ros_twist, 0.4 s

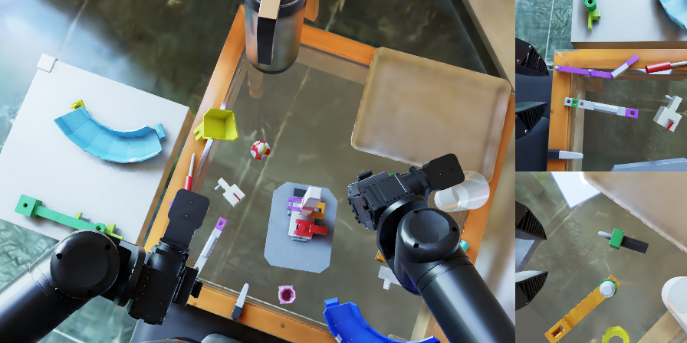R 356 -122 71, 6 5 -100, -75 -66 -8, 34. L 133 149 144, 0 7 -100, -4 -100 -7, 29. Camera 172 16 1086, 18 6 -98, 31 -95 0

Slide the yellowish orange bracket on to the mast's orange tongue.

right_twist: {linear: {x: -0.021, y: -0.048, z: -0.047}, angular: {x: -0.23, y: -0.05, z: 0.65}}
right_gripper: {position: 0.034}
left_twist: {linear: {x: 0.000, y: 0.000, z: 0.000}, angular: {x: 0.00, y: 0.00, z: 0.00}}
left_gripper: {position: 0.029}
